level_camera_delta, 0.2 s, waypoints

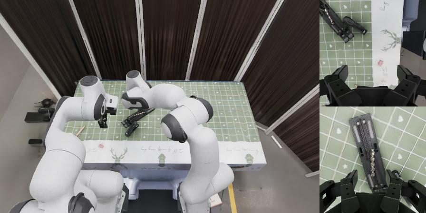R -131 1093 694, 1 100 0, 38 0 -92, 51. L -272 903 487, 0 100 1, -2 1 -100, 85. Camera 1219, 1 84 54, 100 -2 0

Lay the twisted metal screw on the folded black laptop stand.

R500513498499500501500
